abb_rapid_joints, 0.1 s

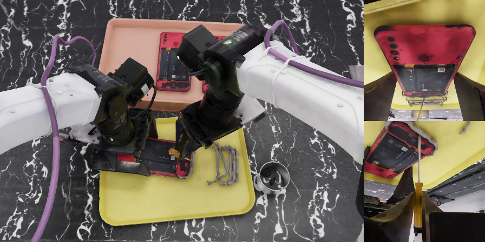R joints 39 109 87 -66 -16 96, 233 -11 98, -16 22 -96, -83 -56 1, 10. L joints -35 106 66 -48 6 -118, 255 67 17, -3 -10 -99, 99 -13 -2, 81. Camera -6 -7 710, 44 0 -90, 1 -100 0
T_ROB_R: MoveAbsJ [39.1,109.5,86.9,-66.4,-15.9,95.8], vmax, fine, tool0;
T_ROB_R: g_MoveTo 10.5;
T_ROB_L: MoveAbsJ [-35.1,106.2,66.0,-47.9,6.1,-117.6], vmax, fine, tool0;
T_ROB_L: g_MoveTo 81.3;

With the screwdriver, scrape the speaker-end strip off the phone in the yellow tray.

T_ROB_R: MoveAbsJ [39.0,109.3,85.6,-65.4,-15.2,95.8], vmax, fine, tool0;
T_ROB_R: g_MoveTo 0.0;
T_ROB_L: g_MoveTo 62.2;
